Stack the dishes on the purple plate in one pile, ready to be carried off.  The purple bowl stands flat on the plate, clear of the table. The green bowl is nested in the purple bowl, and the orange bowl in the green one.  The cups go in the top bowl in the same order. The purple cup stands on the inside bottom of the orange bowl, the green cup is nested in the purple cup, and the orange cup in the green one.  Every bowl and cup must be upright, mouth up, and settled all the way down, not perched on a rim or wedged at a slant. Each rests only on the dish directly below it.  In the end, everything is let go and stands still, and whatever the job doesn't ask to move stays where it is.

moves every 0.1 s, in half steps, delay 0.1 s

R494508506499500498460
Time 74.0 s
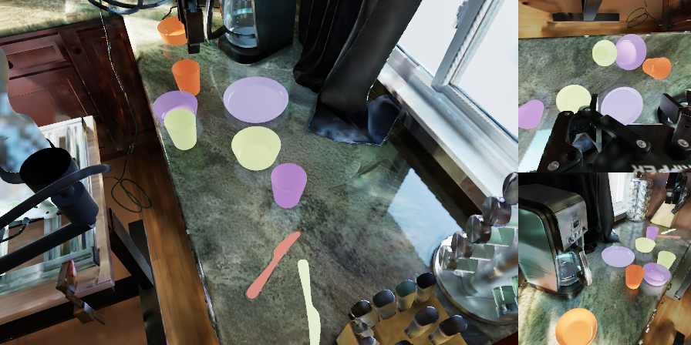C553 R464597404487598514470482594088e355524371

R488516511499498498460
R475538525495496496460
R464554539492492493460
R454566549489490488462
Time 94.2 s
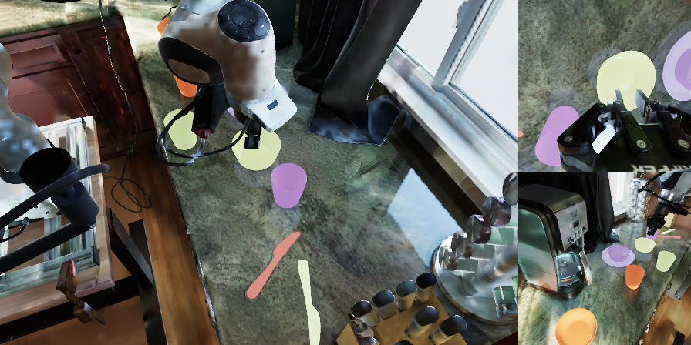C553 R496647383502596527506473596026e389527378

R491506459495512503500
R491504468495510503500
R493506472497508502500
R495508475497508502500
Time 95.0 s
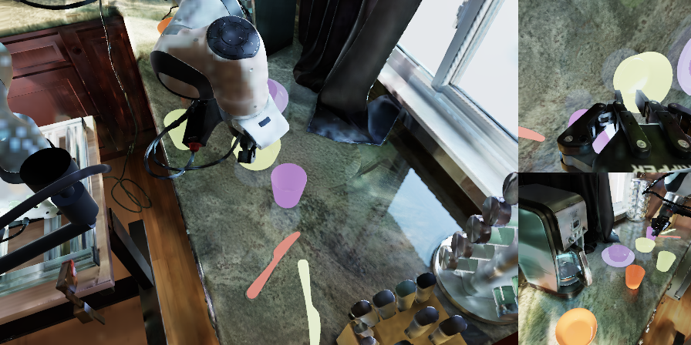C553 R494649376504596526512474596026e389527377

R501512481
R502510487
R503508489
R504506491
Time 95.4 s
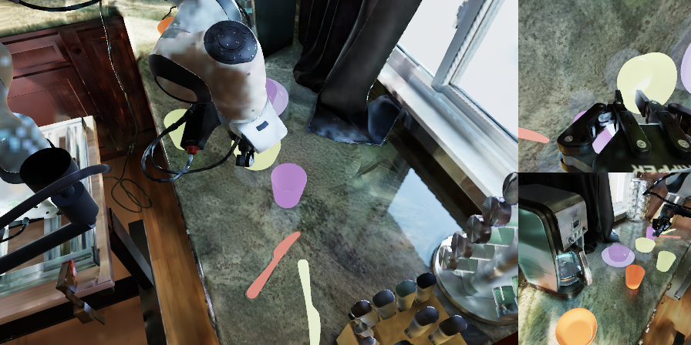C553 R494650375504597526514474596026e389527377

R504506491
R504506491
R504506491
R504506495
R505504497
R505502502
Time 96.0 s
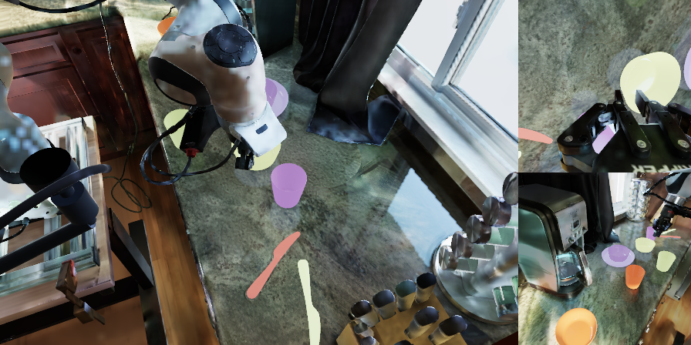C553 R493651373504597525515474596026e389527377

R505498502
R504498500
R503498498
hold
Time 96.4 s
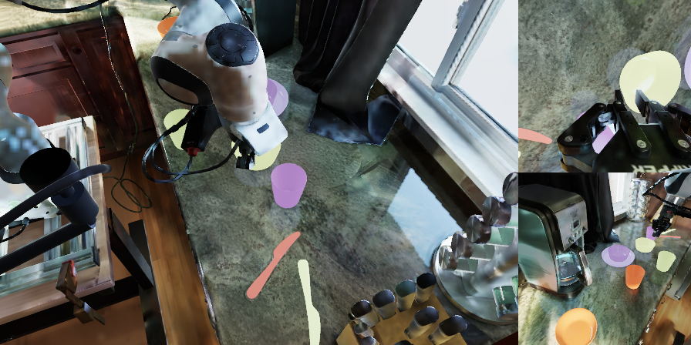C553 R494651374504597525515475596026e390528377

hold
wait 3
R498514505
R498524508
R500532512
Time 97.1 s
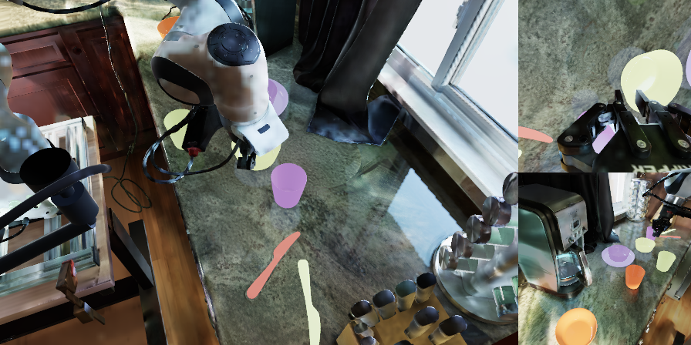C553 R494652374503597524515476596026e391528377

R501534513
R502532512
R502522512
R502518512
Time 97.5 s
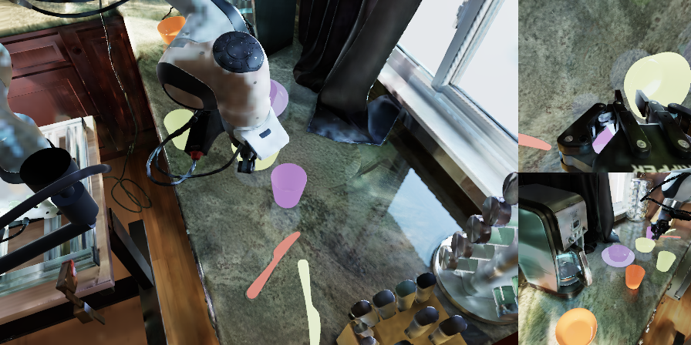C553 R494656374502597523515477596026e393529378

R502518515504500495500
R502518515504498495500
R502522515504498495500
R502518515504498495500
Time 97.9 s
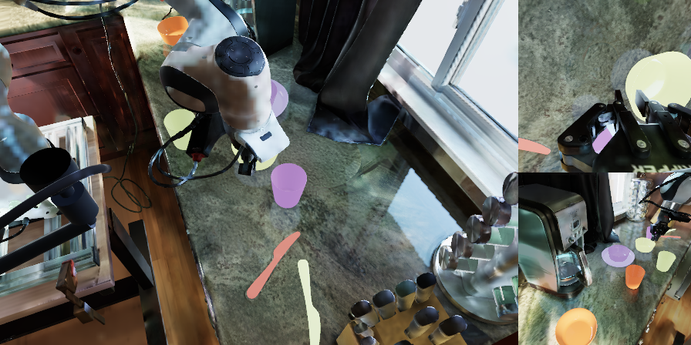C553 R494658374502597522516478596026e394529379

R501512513506498494500
R500506512506498494500
R499504510506498494500
R499502510504498495500
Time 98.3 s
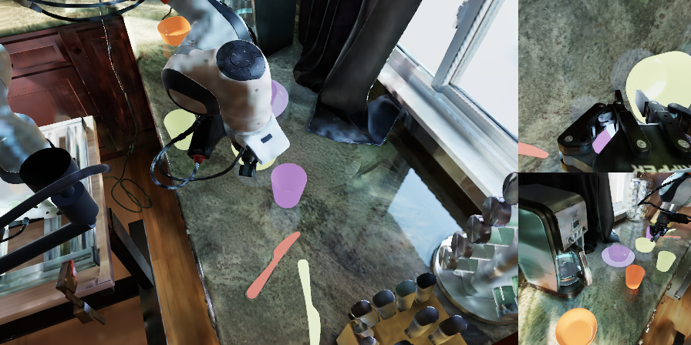C553 R494659375502597523516477596026e396530379

R499502510504498495500
R498502508504498495500
R496502505
R496500500
